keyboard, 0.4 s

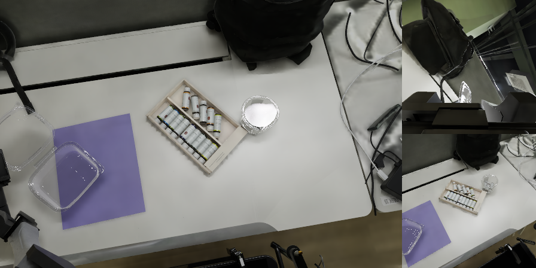R -574 953 215, -22 -35 91, 54 -82 -19, 56. Camera 1089, 0 96 28, 100 0 0

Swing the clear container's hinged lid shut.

> d6 r21 s5 i1 e4 j12 x6
